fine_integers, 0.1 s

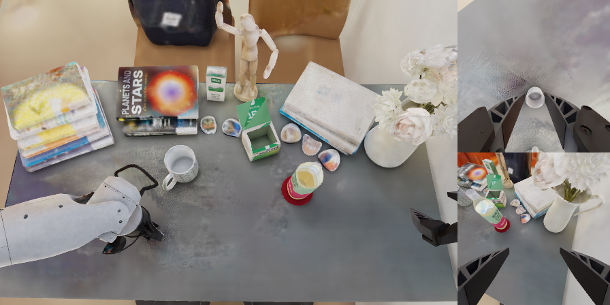R 262 -414 225, 54 22 -81, 38 -93 0, 89. L 253 213 24, 0 0 -100, 50 86 0, 44. Camera 150 1 866, 34 -1 -94, 0 -100 1
26170,-41449,22471,-28287,-5514,-9112,8901,25282,21252,2419,8163,30296,17,4435

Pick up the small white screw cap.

26170,-41449,22471,-28287,-5514,-9112,8976,25302,21266,2506,8146,30285,7,1640
